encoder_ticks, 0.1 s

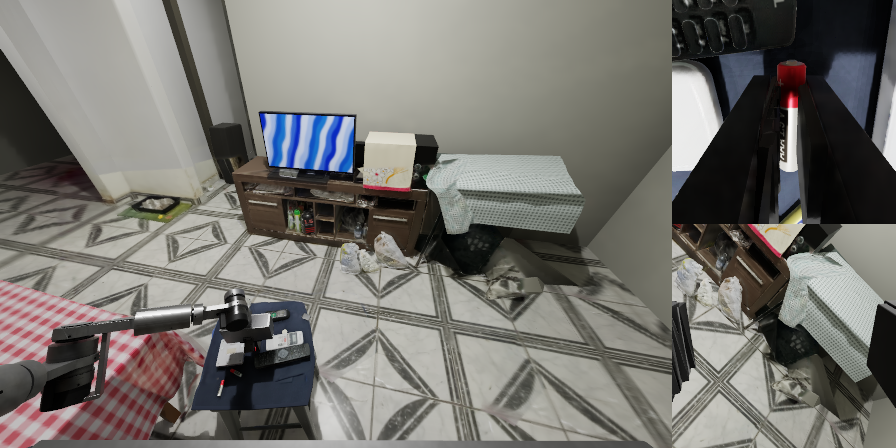R joints 156 12 -52 -108 107 128 8, 351 -514 763, 88 1 -47, 31 -77 57, 72. L joints 50 77 -30 -70 -42 70 106, 481 287 21, 8 4 -100, -12 99 3, 7. Base. Camera 80 1 822, 81 1 -58, 0 -100 -1
3827,2181,1453,823,3270,3501,2135,72,2621,2929,1711,1247,1576,2842,3259,7,0,0,2048

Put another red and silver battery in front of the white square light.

3827,2181,1453,823,3270,3501,2135,72,2618,2919,1705,1219,1573,2864,3251,5,0,0,2048
